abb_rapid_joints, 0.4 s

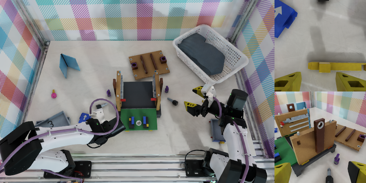R joints -18 54 23 -2 -68 -31, 259 -227 190, 59 78 -21, 80 -60 1, 69. L joints -60 76 33 -39 -30 -74, 176 168 42, 49 15 -86, 29 -96 0, 42. Camera -159 -6 967, 50 1 -87, -1 -100 -1
T_ROB_R: MoveAbsJ [-18.3,54.3,23.1,-1.9,-68.4,-31.3], vmax, fine, tool0;
T_ROB_R: g_MoveTo 68.8;
T_ROB_L: MoveAbsJ [-60.0,76.2,33.0,-38.6,-30.0,-73.9], vmax, fine, tool0;
T_ROB_L: g_MoveTo 41.9;

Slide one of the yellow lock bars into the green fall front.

T_ROB_R: g_MoveTo 69.0;
T_ROB_L: MoveAbsJ [-57.9,79.3,31.4,-31.8,-29.3,-69.8], vmax, fine, tool0;
T_ROB_L: g_MoveTo 41.5;
